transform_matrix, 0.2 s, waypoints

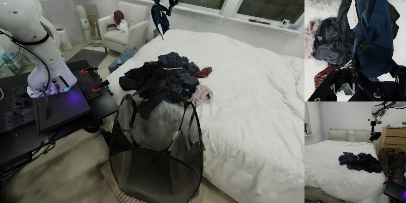R 522 -195 519, 0 1 -100, -38 93 1, 60. Camera 49 -698 638, 47 49 -74, 79 -61 9
matrix: -0.926 -0.377 -0.003 0.522 -0.377 0.926 0.005 -0.195 0.001 0.006 -1.000 0.519; gripper: 0.060

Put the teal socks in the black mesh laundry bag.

matrix: -0.928 -0.374 -0.004 0.470 -0.374 0.928 -0.006 -0.242 0.006 -0.004 -1.000 0.521; gripper: 0.020
